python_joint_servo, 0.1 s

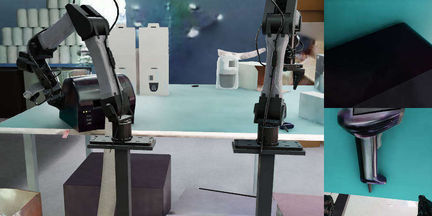R joints -20 104 94 -80 0 -27, 315 -340 152, -1 1 -100, 12 -99 -1, 72. L joints 66 108 79 -52 35 -55, 243 535 99, 57 -12 -81, 75 48 45, 94. Camera -1106 -31 369, 97 11 -21, 12 -99 -1
right.servo_j([-0.344, 1.820, 1.644, -1.400, -0.005, -0.474])
right.gripper.move(0.072)
left.servo_j([1.153, 1.890, 1.380, -0.900, 0.604, -0.952])
left.gripper.move(0.094)

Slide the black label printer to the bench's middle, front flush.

left.servo_j([1.152, 1.889, 1.375, -0.900, 0.605, -0.953])
